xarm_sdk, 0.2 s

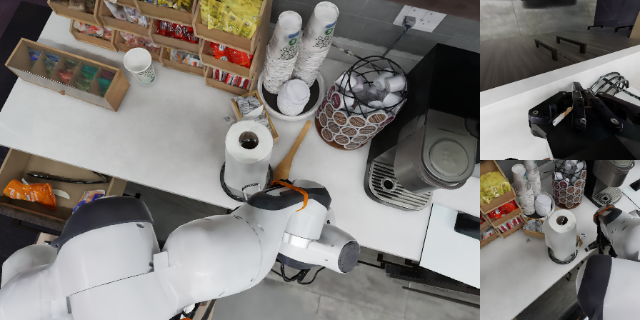R 325 -405 214, 26 44 -86, 9 88 47, 2. Camera 199 -334 1177, 27 6 -96, 23 -97 0
arm.set_servo_cartesian([325.2, -405.3, 214.1, 151.1, 10.7, 168.1])
arm.set_gripper_position(21)

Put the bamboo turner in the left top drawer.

arm.set_servo_cartesian([330.6, -407.6, 222.5, 151.2, 10.7, 168.3])
arm.set_gripper_position(17)
